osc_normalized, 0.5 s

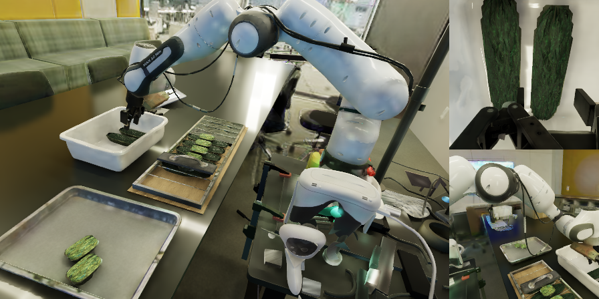R 807 -46 98, 27 -2 -96, -7 100 -4, 58. Camera 123 716 586, 28 -82 -50, -92 -38 12

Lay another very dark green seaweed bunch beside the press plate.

[0.030, -0.005, -0.065, 0.006, -0.001, 0.006, -0.33]
